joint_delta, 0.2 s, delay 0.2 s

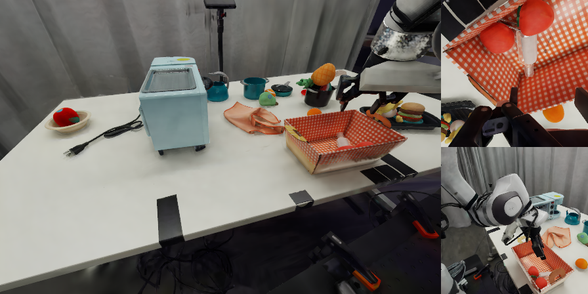R joints -26 -18 9 -165 -34 164 58, 399 -125 155, 24 -28 -93, 69 72 -5, 66. Camera 141 390 382, 73 -31 -61, -41 -91 -2

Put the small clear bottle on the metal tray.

R426563542517381546594484
